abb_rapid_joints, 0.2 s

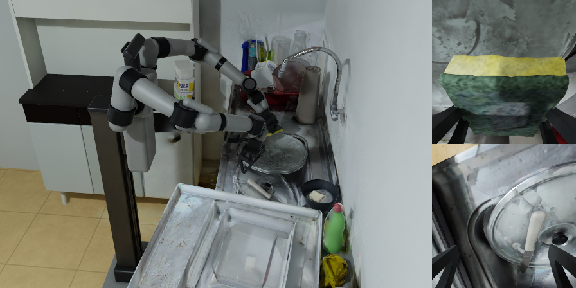R joints -75 25 -79 -68 -9 -35 -80, 448 -79 113, -20 -10 -98, 32 93 -16, 89. L joints -66 44 -77 -76 -45 -15 -53, 527 287 68, 30 26 -92, -58 81 4, 64. Camera 496 -1528 1208, -10 82 -56, 99 12 0
T_ROB_R: MoveAbsJ [-75.0,25.1,-78.5,-68.2,-8.5,-34.9,-80.2], vmax, fine, tool0;
T_ROB_R: g_MoveTo 88.8;
T_ROB_L: MoveAbsJ [-66.4,44.3,-77.4,-76.3,-44.7,-14.9,-53.2], vmax, fine, tool0;
T_ROB_L: g_MoveTo 63.7;

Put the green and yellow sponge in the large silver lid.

T_ROB_R: MoveAbsJ [-75.2,25.1,-79.1,-68.2,-8.6,-35.1,-79.5], vmax, fine, tool0;
T_ROB_R: g_MoveTo 90.0;
T_ROB_L: MoveAbsJ [-66.7,40.1,-77.1,-76.4,-44.7,-13.2,-56.3], vmax, fine, tool0;
T_ROB_L: g_MoveTo 22.6;
